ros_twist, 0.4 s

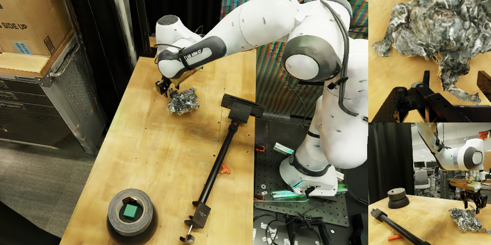R 584 -176 53, 0 -1 -100, 52 86 0, 62. Camera 352 514 852, 14 -56 -82, -97 -24 0

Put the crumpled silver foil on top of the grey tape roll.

twist: {linear: {x: -0.016, y: 0.005, z: -0.012}, angular: {x: 0.00, y: 0.00, z: 0.00}}
gripper: {position: 0.022}
